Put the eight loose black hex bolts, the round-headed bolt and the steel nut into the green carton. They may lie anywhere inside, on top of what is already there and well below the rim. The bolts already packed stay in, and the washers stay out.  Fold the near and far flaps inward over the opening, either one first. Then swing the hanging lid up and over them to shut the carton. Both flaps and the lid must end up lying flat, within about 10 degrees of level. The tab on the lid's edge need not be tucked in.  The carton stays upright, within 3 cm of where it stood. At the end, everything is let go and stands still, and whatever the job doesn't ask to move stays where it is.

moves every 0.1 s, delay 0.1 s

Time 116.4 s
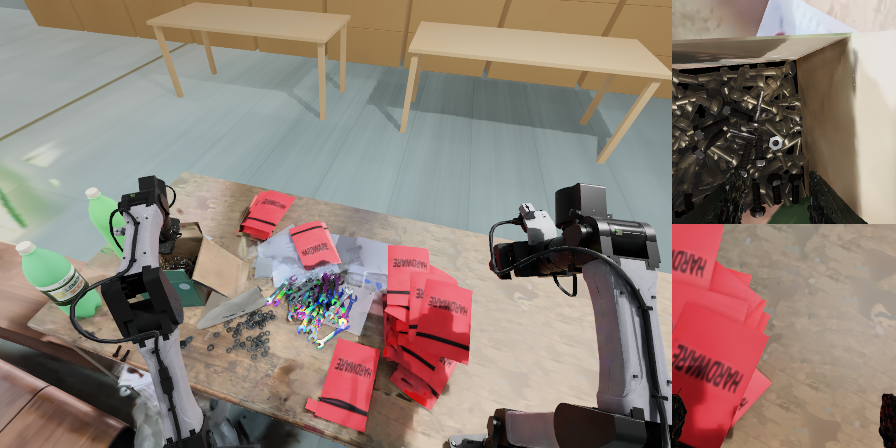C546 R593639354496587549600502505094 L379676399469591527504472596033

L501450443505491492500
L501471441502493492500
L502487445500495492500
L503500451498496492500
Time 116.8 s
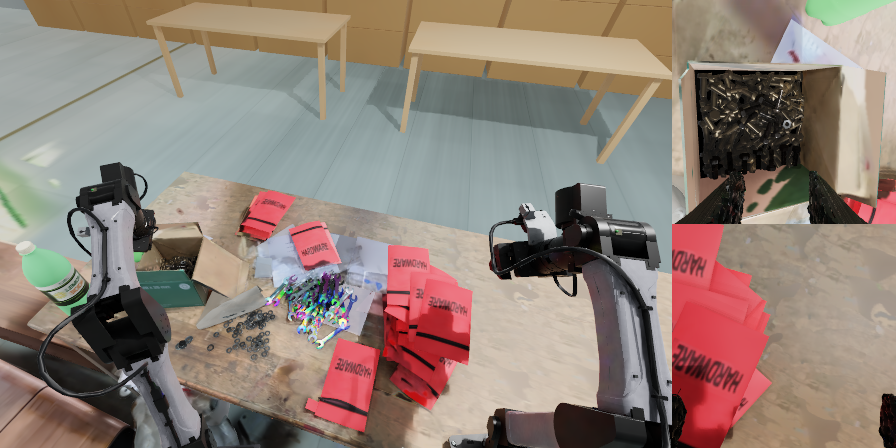C546 R593639354496587549600502505094 L378656383470590532494464593033

L502506468498498493500
L501516470498498493500
L500524467498498493500
L499529462498497492500
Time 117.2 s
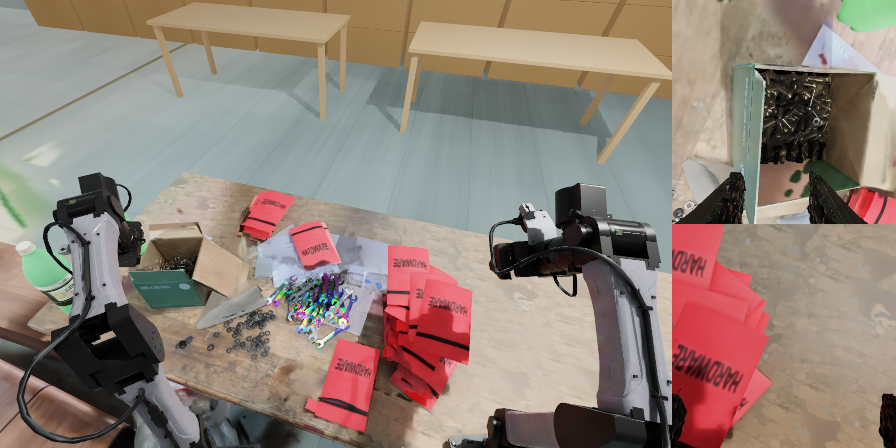C546 R593639354496587549600502505094 L379656370473592529488467594033

L496518475502498495500
L495522485503499496500
L496532490503499496500
L496543488502498494500
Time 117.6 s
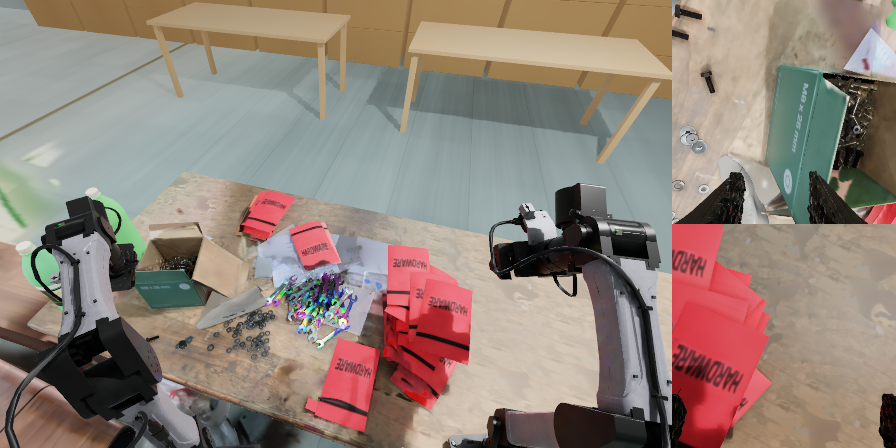C546 R593639354496587549600502505094 L378663359477594525480470593033

L495534492503499496500
L494533498505498497500
L494534502506497497500
L494542500505496496500
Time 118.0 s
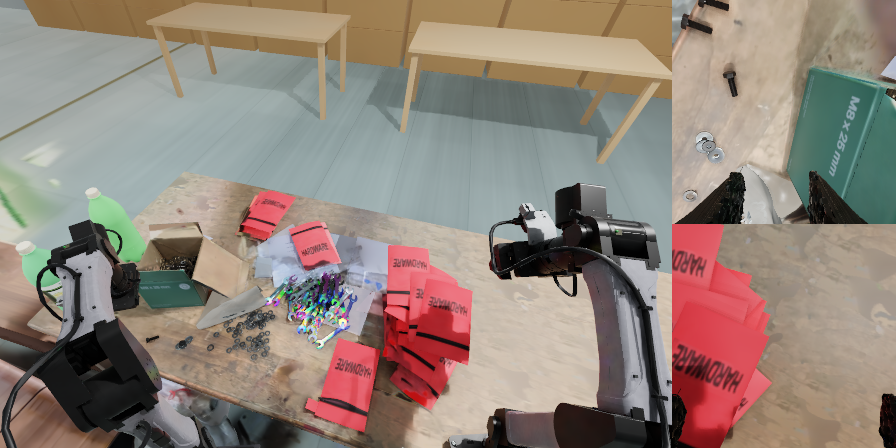C546 R593639354496587549600502505094 L378674354481595523475473593033

L494535502505496496500
L494536503505495496500
L494539504505494496500
L495549501504493495500
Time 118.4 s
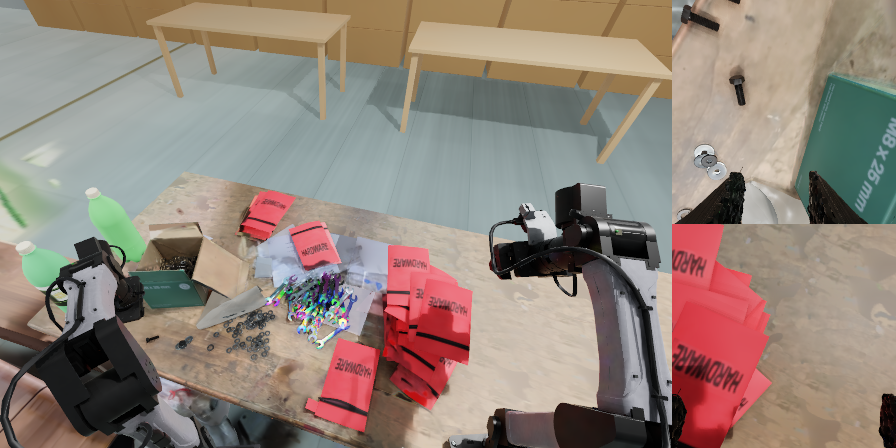C546 R593639354496587549600502505094 L377685353482596523471472592033

L495542501503494495500
L495544502502495495500
L496548502500495494500
L498554498498495492500
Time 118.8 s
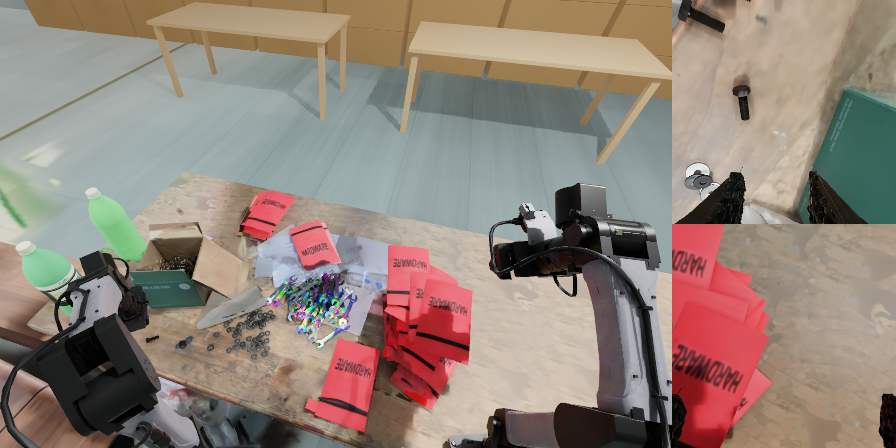C546 R593639354496587549600502505094 L376693352482595525465471589033

L500553496497495492500
L500539497499496494500
L500534499499498494500
L500532499498499494500
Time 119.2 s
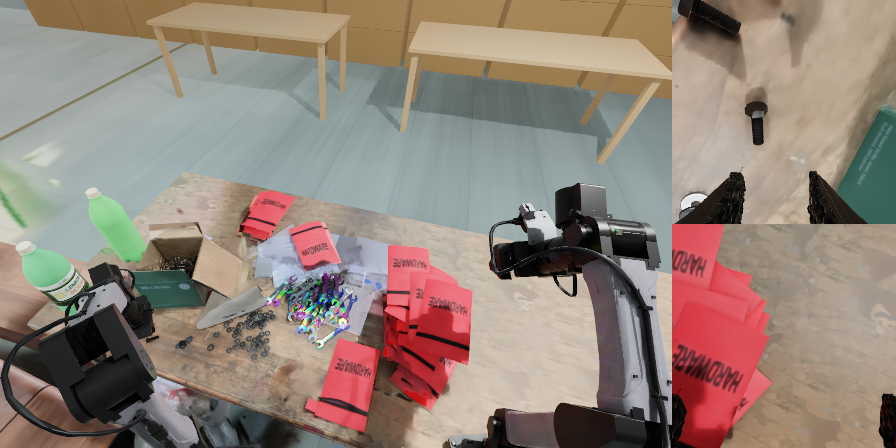C546 R593639354496587549600502505094 L375704352485596522461474588033

L502535498496499493500
L503534496496499493500
L503528497497499494500
L503526497498499494500
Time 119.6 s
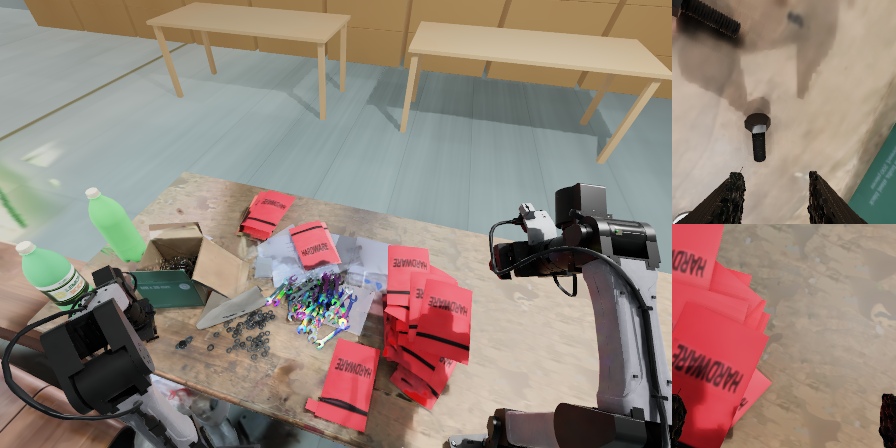C546 R593639354496587549600502505094 L375708352487597520460476589033

L503526496497499494500
L504528496497499494500
L504529495497499493500
L504526496497499494500
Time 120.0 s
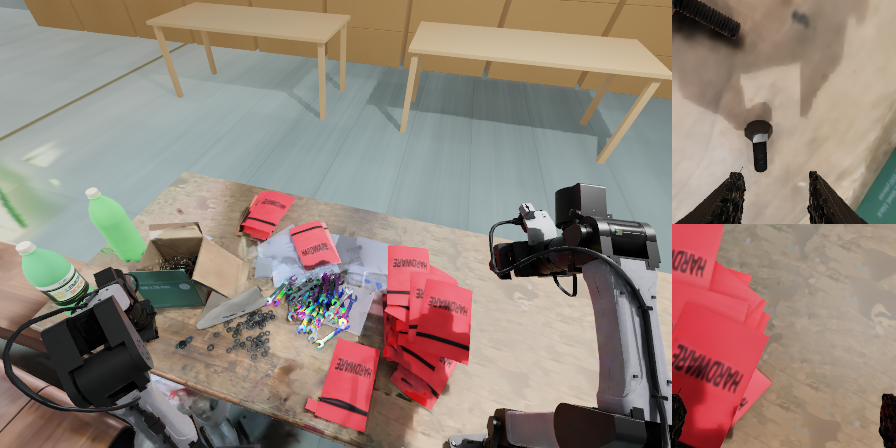C546 R593639354496587549600502505094 L375711352488597519460478589033

L504523495498499494500
L504520495498499495500
L504519496498499495500
L504519495498499495500
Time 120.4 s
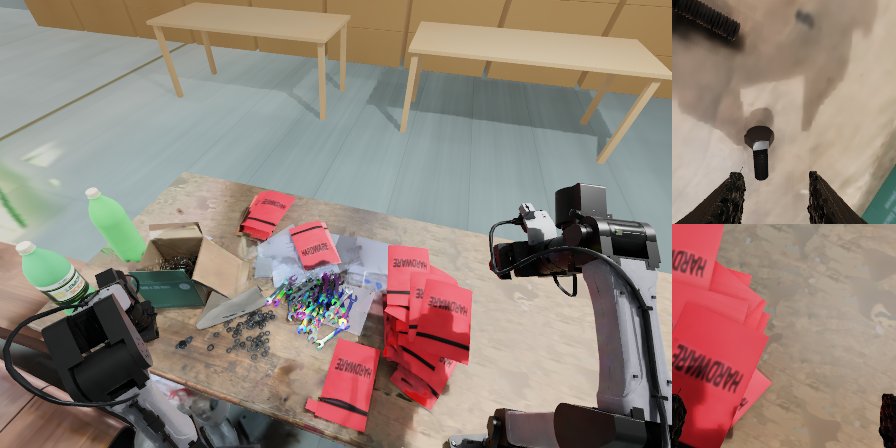C546 R593639354496587549600502505094 L375712352488598518460479589033

L504519495498499495500
L504517495498500495500
L504511496499500496500
L503506497
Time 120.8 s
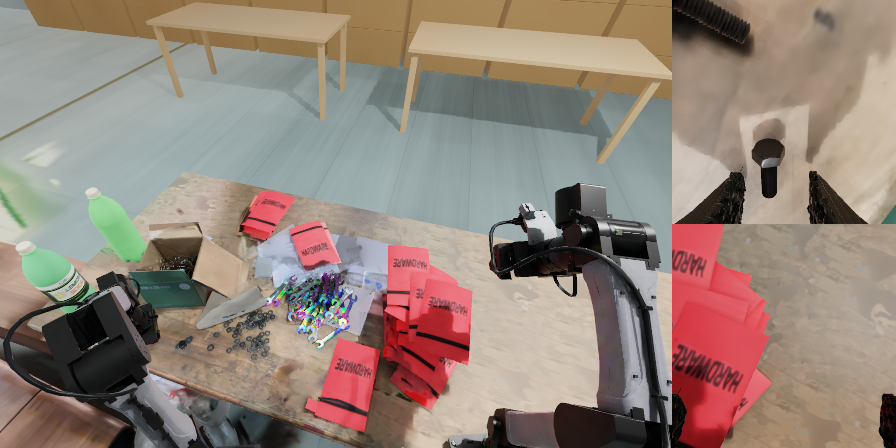C546 R593639354496587549600502505094 L375716351491598517458481589033

L502502499
L502501499
L502501499
L502501499
L502501499
L502501499
L502501499
L502501499
L502501499
L502501499
L502505499499501499484
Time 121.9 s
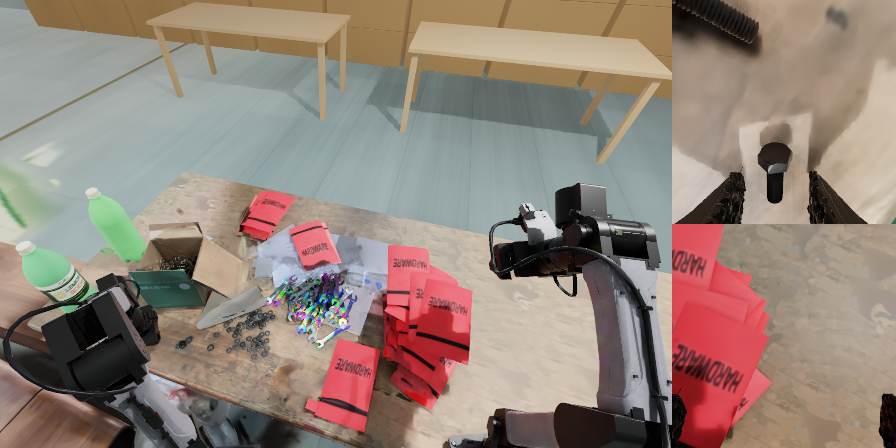C546 R593639354496587549600502505094 L375716351492598517458482589033

L502507499498501499484
L501507499498500499480
L500506500498500499488
L500505500499500500495
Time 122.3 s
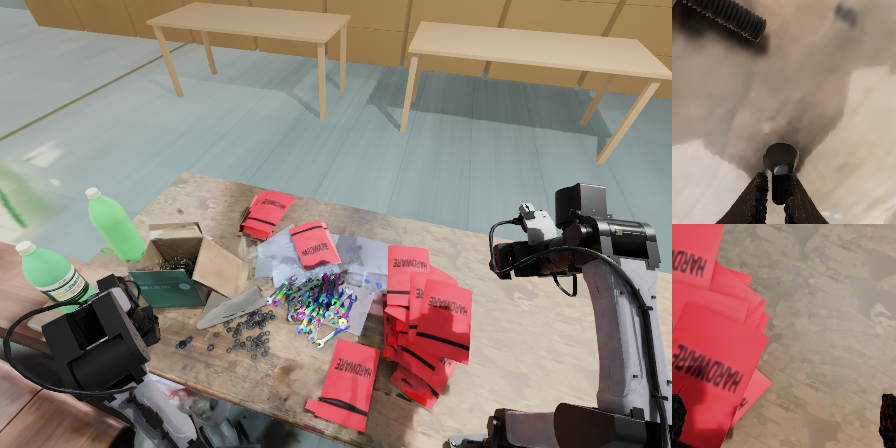C546 R593639354496587549600502505094 L376717351493598516458482589009

L500505500
L500505500
L500505500
L500496500501501501493
L500486501503501503493
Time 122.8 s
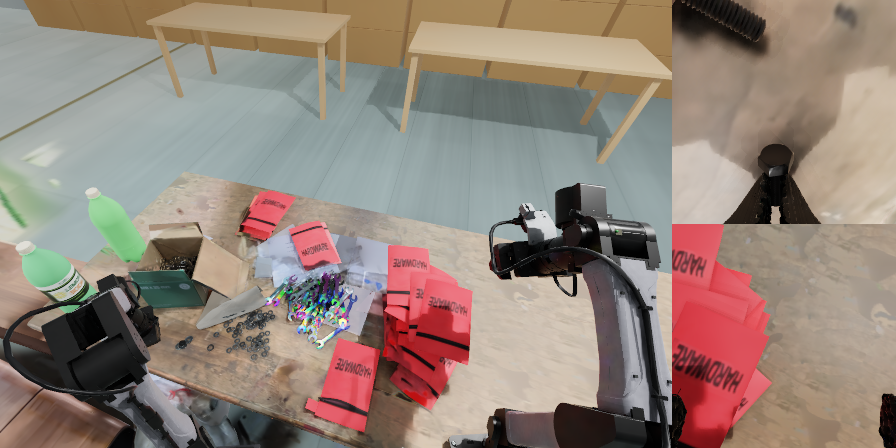C546 R593639354496587549600502505094 L376717351493598516458482589007

L500473501506501506494
L500461501508500508494
L497446502508503509494
L492433506507506509494
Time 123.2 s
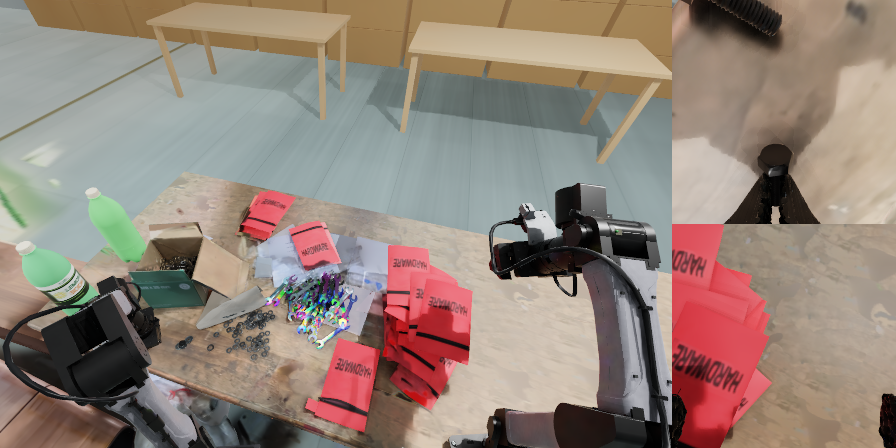C546 R593639354496587549600502505094 L376715350491598519458479588006

L492420507505510509494
L493411508503513509494
L498427504502511508494
L503426502500512507494
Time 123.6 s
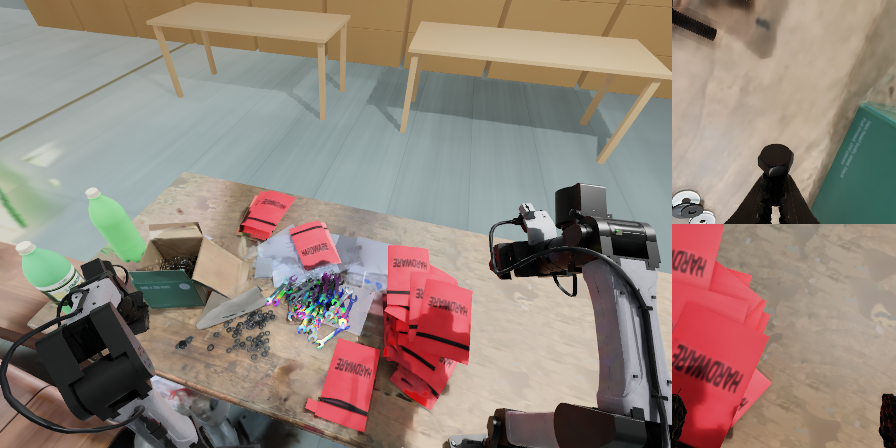C546 R593639354496587549600502505094 L373698354486596525465472590006

L508424501498513506494
L508413511499515508494
L508410518500516509494
L511427524498515508494
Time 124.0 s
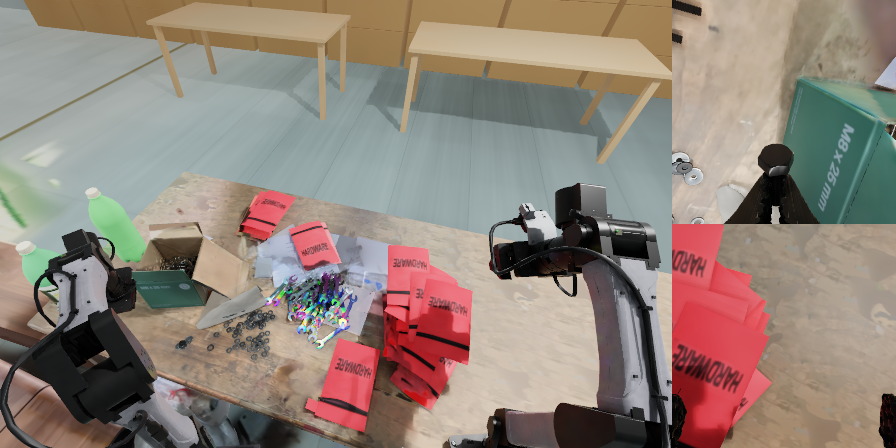C546 R593639354496587549600502505094 L372676359483594530477467592006

L511446529495513506494
L509471530494511505494
L506483530494508505494
L504488527495507506494
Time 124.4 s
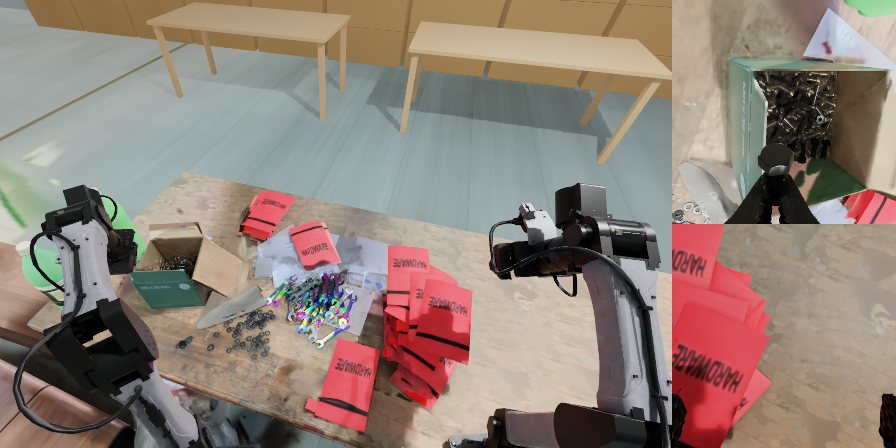C546 R593639354496587549600502505094 L375662374483593534491464593006

L500491528497506507494
L498496529499506508494
L497501530499505508494
L497497522499504507494
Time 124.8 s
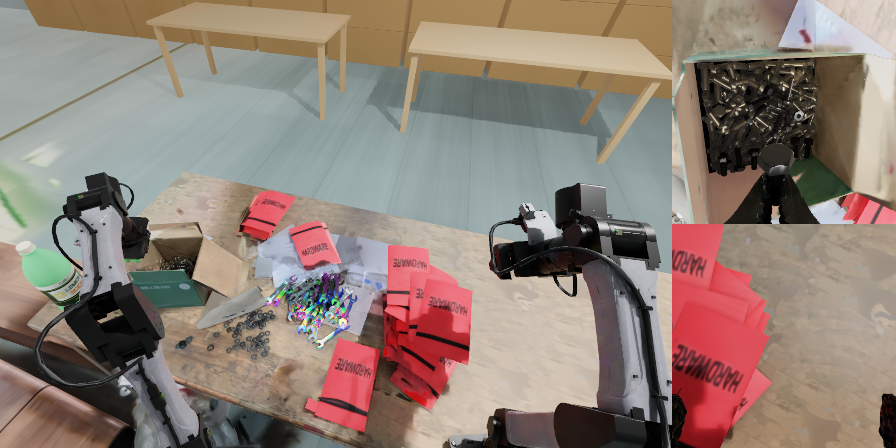C546 R593639354496587549600502505094 L376666387484593533498467594006

L495500523500505508494
L496504522500505508494
L494508526501506509494
L494503524502505509494
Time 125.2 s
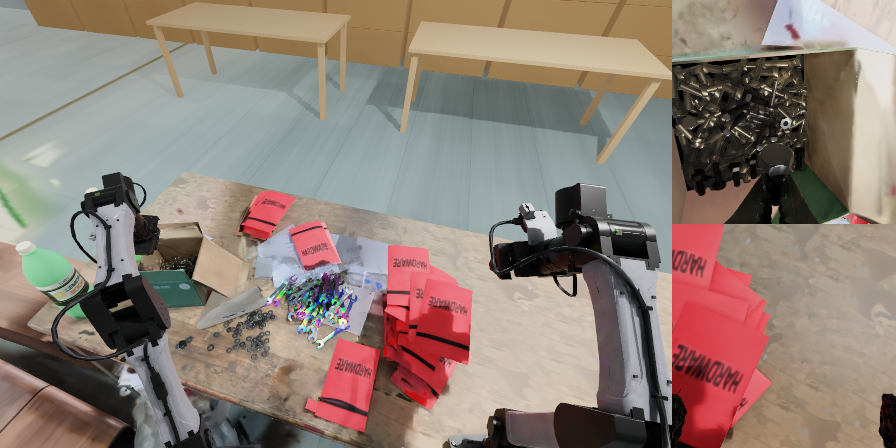C546 R593639354496587549600502505094 L376672394484594531502469595006

L493505525503506510494
L492507525503506510494
L491512527503507511494
L493511522502506509494
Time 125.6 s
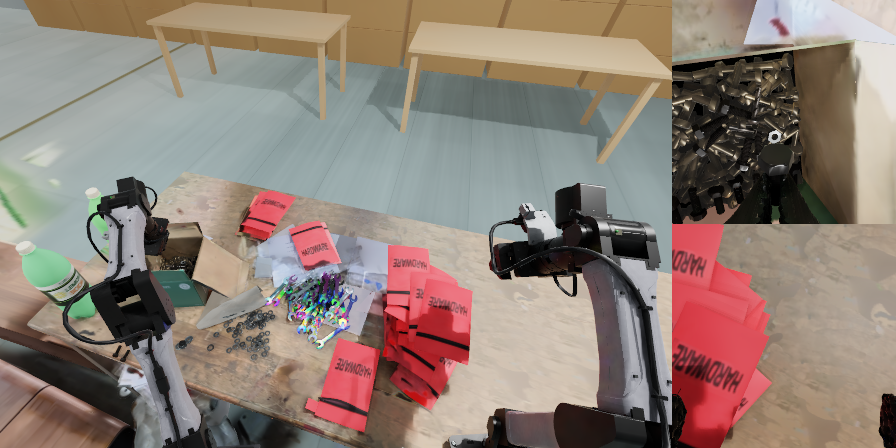C546 R593639354496587549600502505094 L376680400484594531507470595006

L495517517500507509494
L496518511498508508494
L496519509497508508494
L495516509498508508494
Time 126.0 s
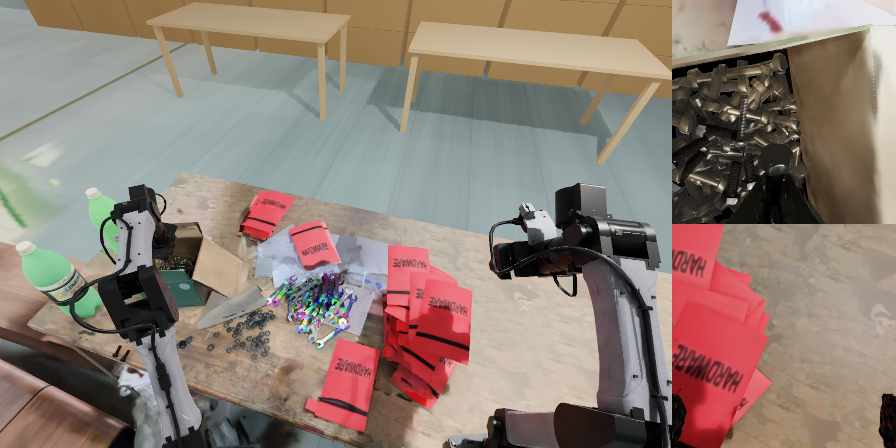C546 R593639354496587549600502505094 L376690404484594530513472595006

L495507507499506508494
L496502502498506508494
L496498500498506508494
L497499497497506507494
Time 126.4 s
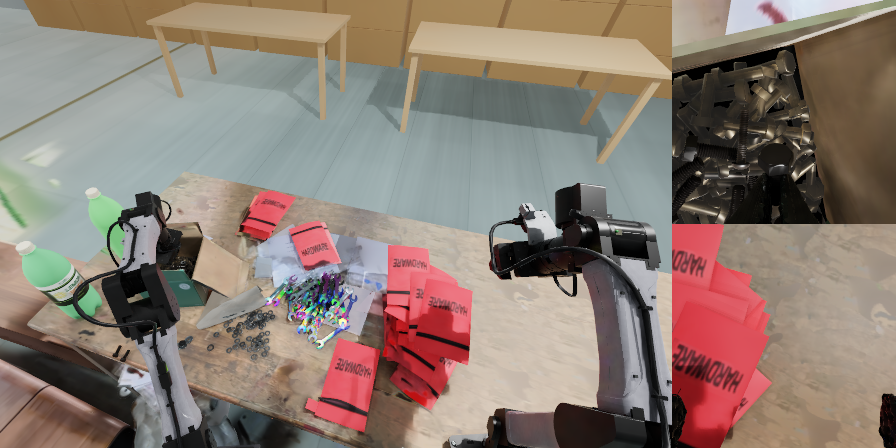C546 R593639354496587549600502505094 L376696405484595528518475595006

L497498497497506507494
L496495498498506507494
L496493499498505507494
L496493498498505506494
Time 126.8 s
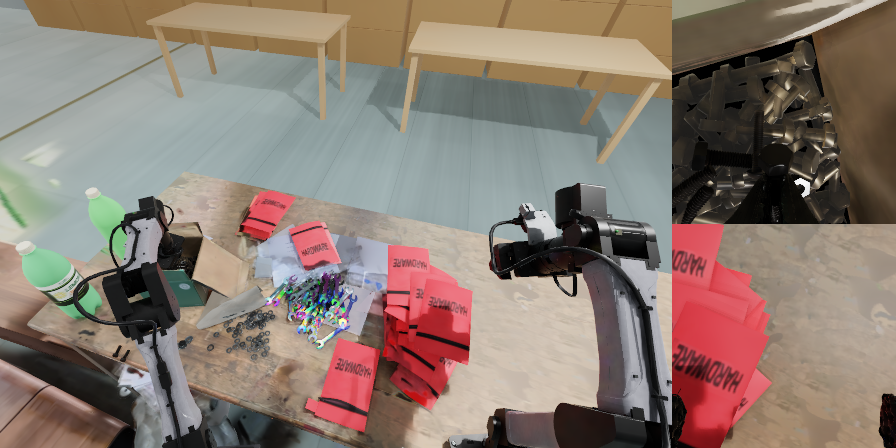C546 R593639354496587549600502505094 L377700403484596525523479595006

L496495496497505506494
L496495496498504506494
L497495496498503506514
L496493496498502505514
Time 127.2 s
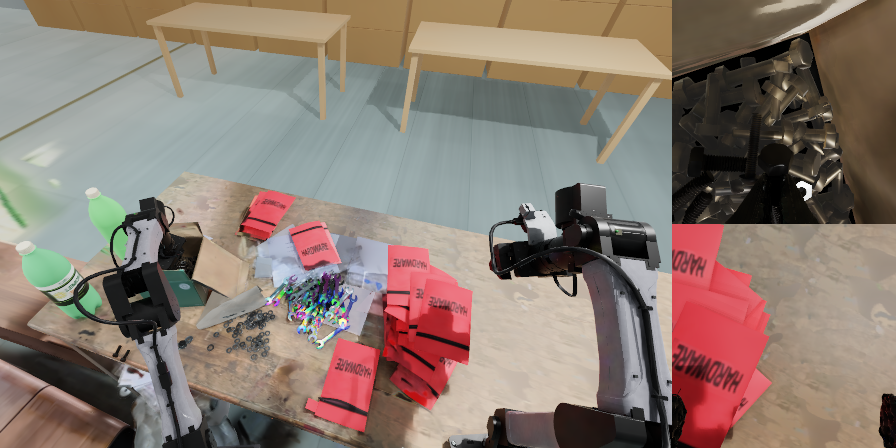C546 R593639354496587549600502505094 L377701403484596524526480595007

L496489496499502505511
L495487496499501505500
L496487496499501505500
L496488496499501505500
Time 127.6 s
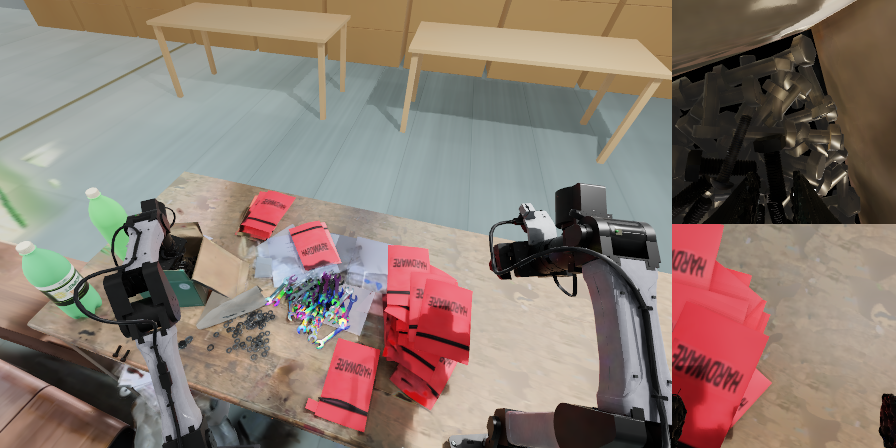C546 R593639354496587549600502505094 L377702403484596524527481594018

L496488496499500504500
L496488497500500503500
L497488498
L499489499
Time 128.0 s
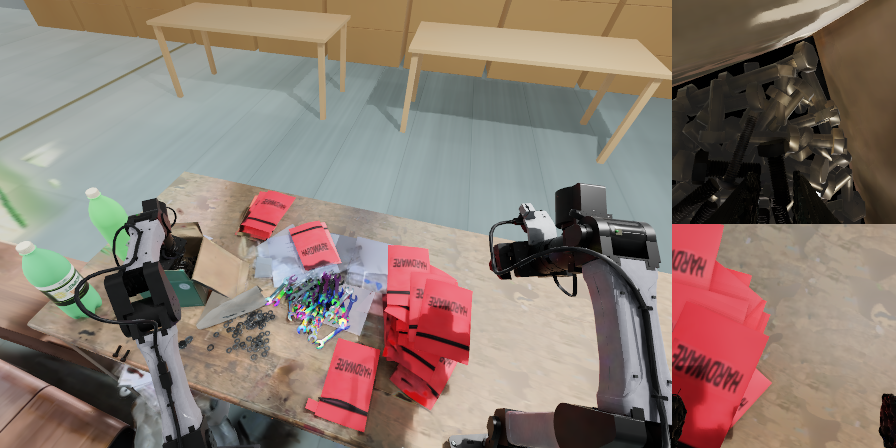C546 R593639354496587549600502505094 L376702403481596523529483594018

L501489500
L501490502
L501491503
L501494503
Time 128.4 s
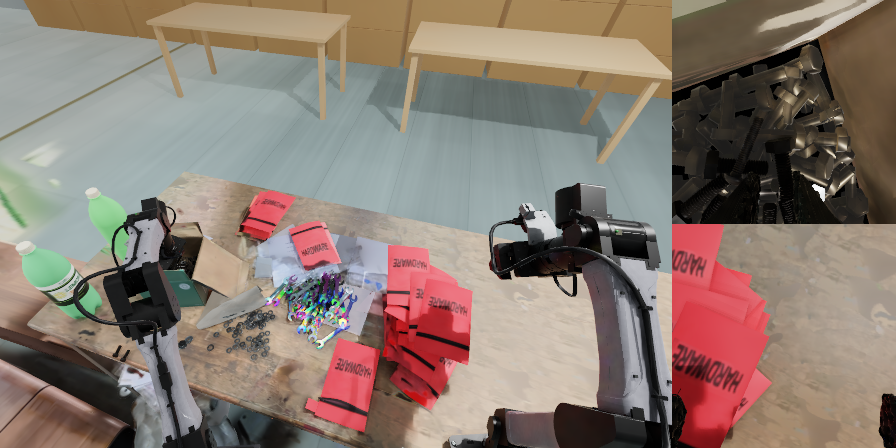C546 R593639354496587549600502505094 L376700402480595522529484594018

L501497503
L501498503
L501498503
L501498503
L501498503
L501499503
L501499502
L501499502
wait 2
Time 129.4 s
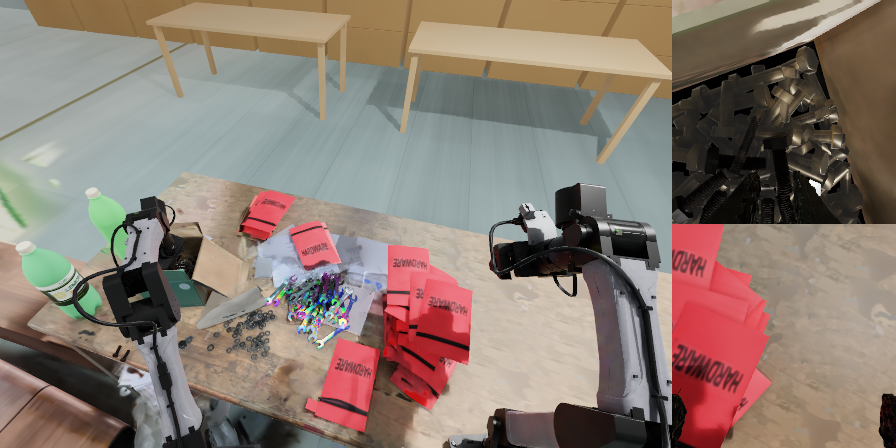C546 R593639354496587549600502505094 L376699402480595523529483594018

hold
hold
hold
L499486501501503502500
L497470502502506504500
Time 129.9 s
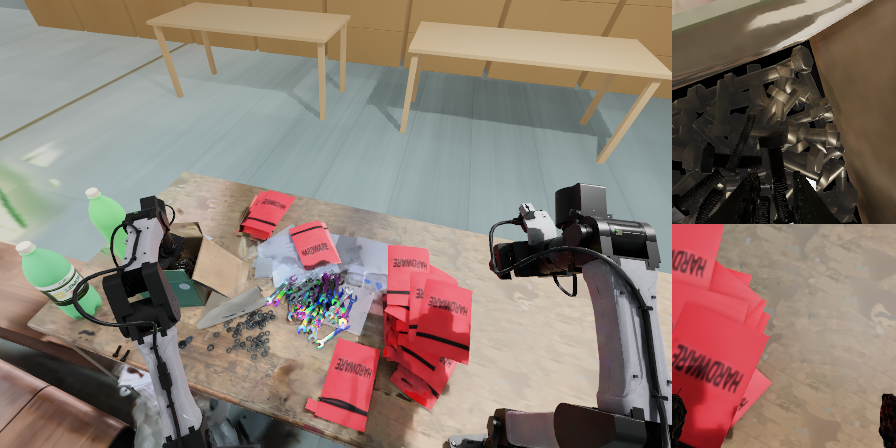C546 R593639354496587549600502505094 L376699402480595524529482594018

L495450498503512507500
L494437493502516509500
L492432480500519510500
L489433471498520511500
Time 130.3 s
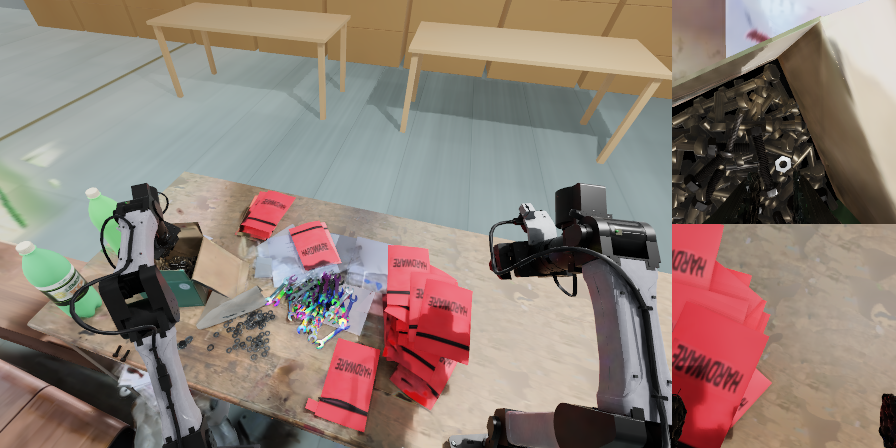C546 R593639354496587549600502505094 L375684403477592531539480590018

L485444456494521510500
L484452449491521510500
L485468449489521508500
L487479453489520507500
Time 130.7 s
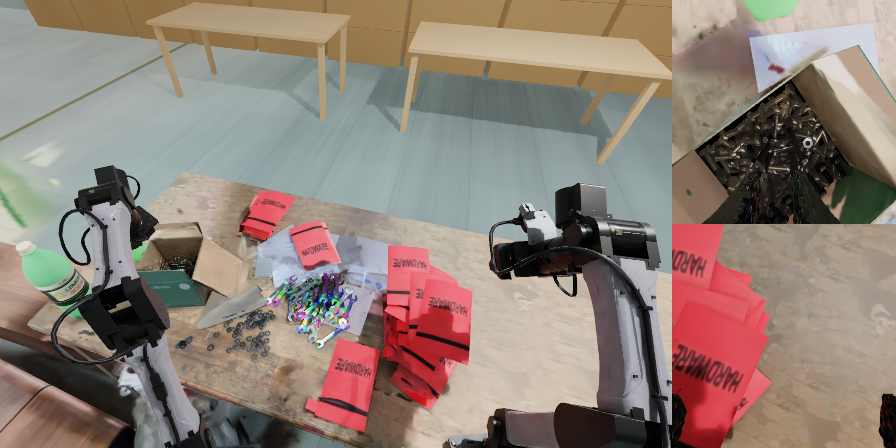C546 R593639354496587549600502505094 L370662392473590535556485582018

L489489458489519506500
L488500459487519504500
L487509458486519503500
L487514463486517502500
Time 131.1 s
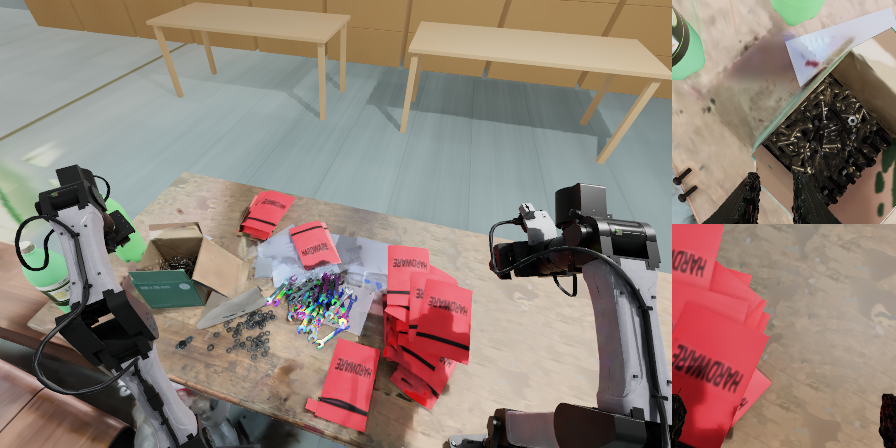C546 R593639354496587549600502505094 L364654378471590533569496572018

L487523464486518500500
L486526466486519500500
L487529469487518499500
L486533473488518499500
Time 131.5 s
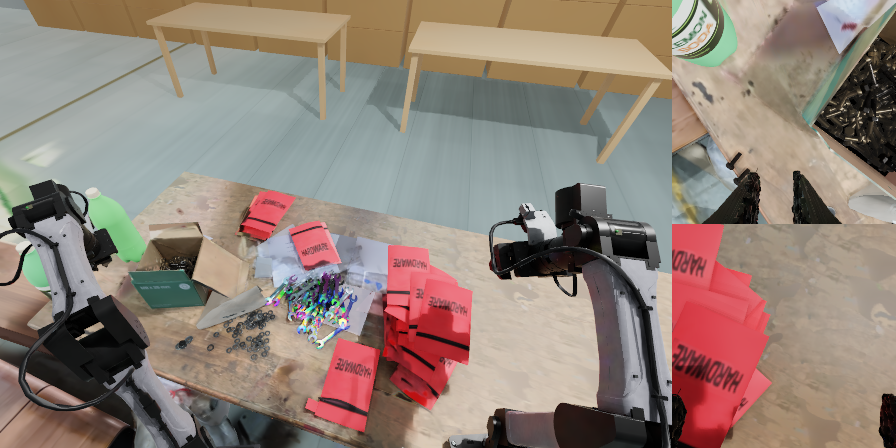C546 R593639354496587549600502505094 L359658366474593525578505562018

L487537477489518498500
L486540479490519498500
L488530488494515499500
L489532489495514499500
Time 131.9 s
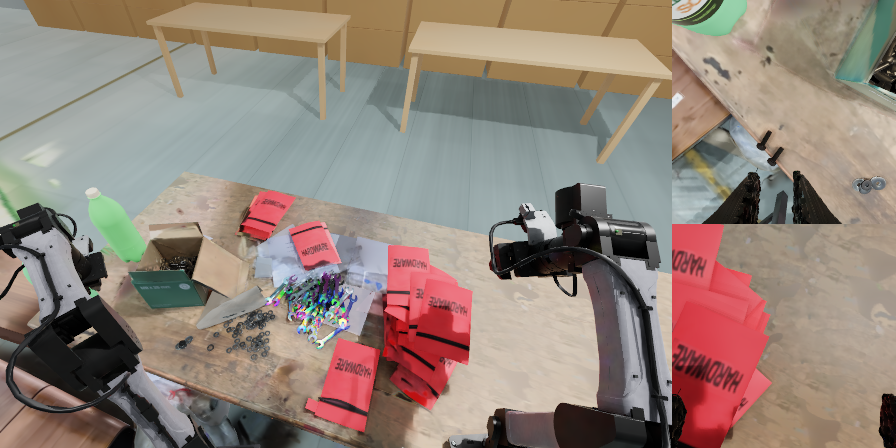C546 R593639354496587549600502505094 L356668356480597516587510549018

L490535490495515498500
L490544486494516497500
L490537489495513497500
L492540490496513497500
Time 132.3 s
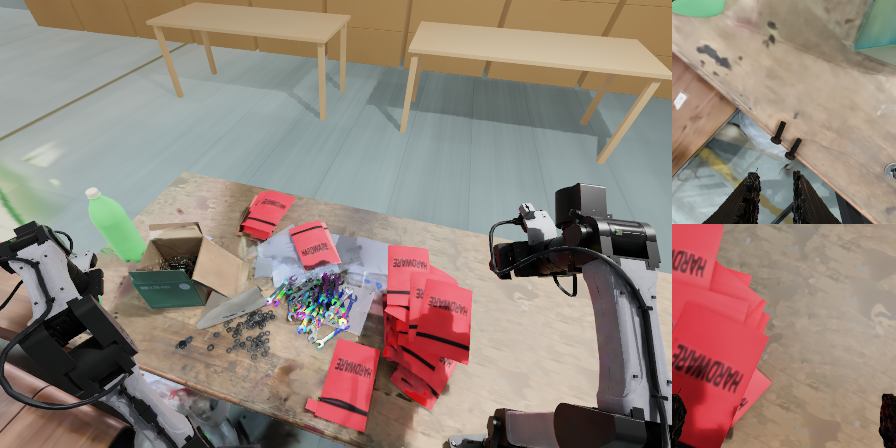C546 R593639354496587549600502505094 L354676351485598511592510538018

L494544491496514497500
L496554488494515495500
L496543491496512496500
L496543493496513497500
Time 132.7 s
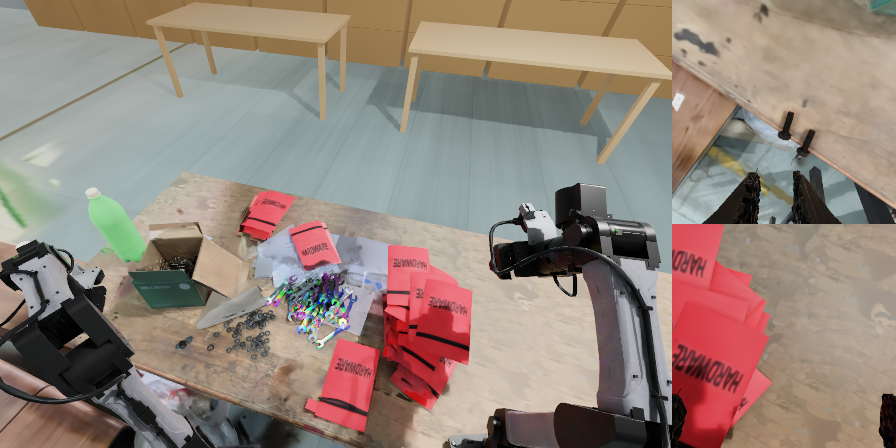C546 R593639354496587549600502505094 L353686347488599508596509527018

L499550493496514496500
L502554491495514494500
L503553492495514494500
L503549496496513495500
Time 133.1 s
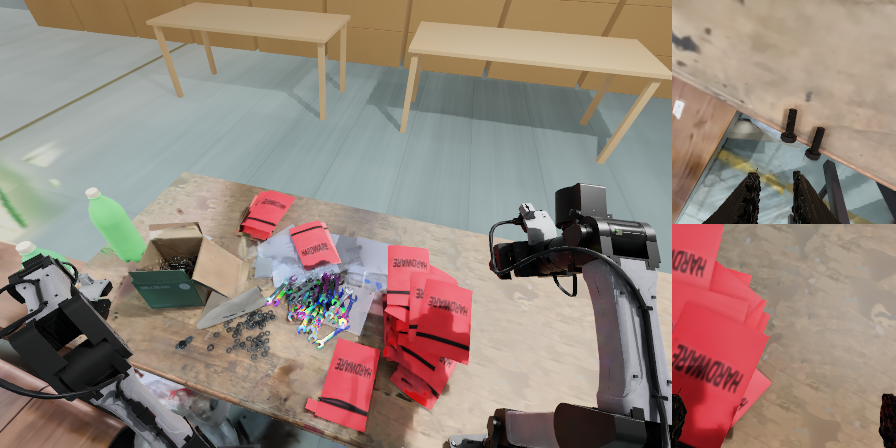C546 R593639354496587549600502505094 L353695344490599506599509514018

L506549497496512494500
L506548498495508493500
L505545498495505493500
L505543498495503493500
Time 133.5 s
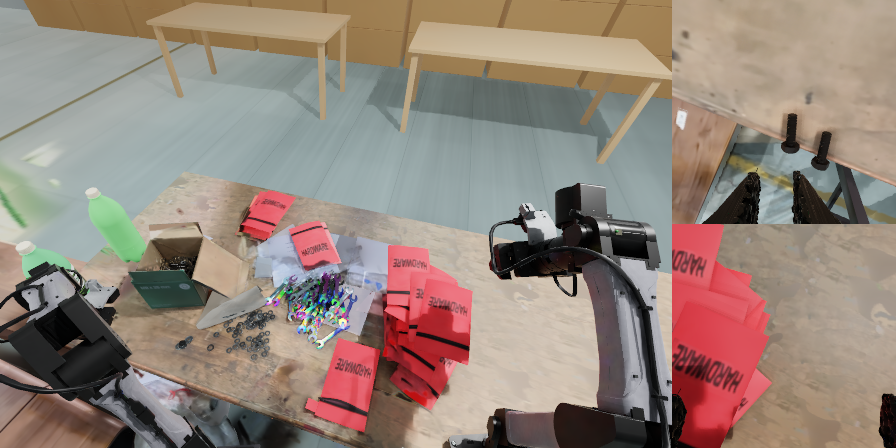C546 R593639354496587549600502505094 L353700344491599506599509506018

L507541497495503492500
L507540496495502492500
L508540496495502492500
L508539496495502492500
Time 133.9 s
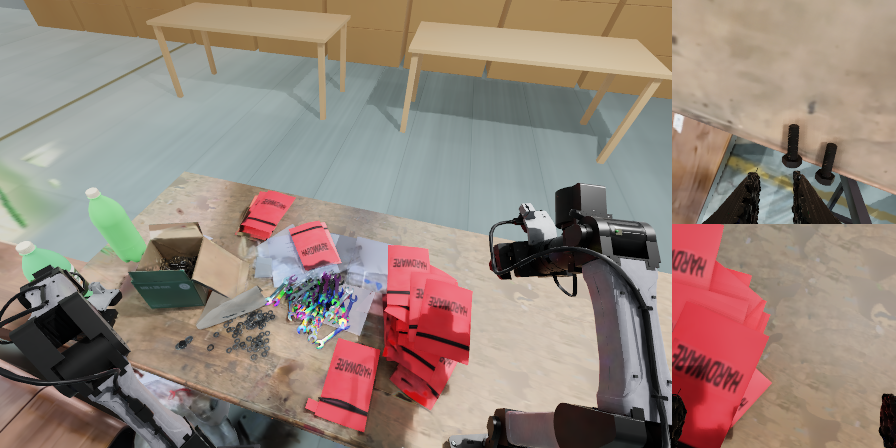C546 R593639354496587549600502505094 L352704344492600505600508505018

L508537495495502492500
L509534495496502493500
L509531495496502493500
L509530495496501493500
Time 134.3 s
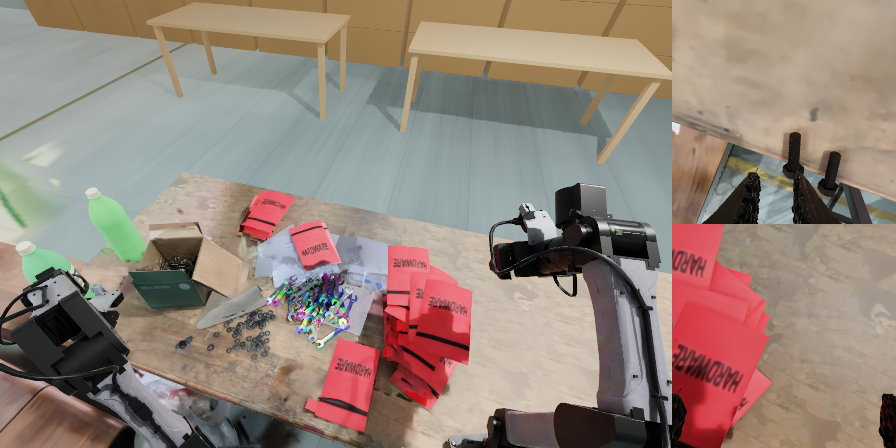C546 R593639354496587549600502505094 L352706345493600504600507504018

L509529495496501493500
L509529495496501493500
L509526495496501494500
L506517496498501496500
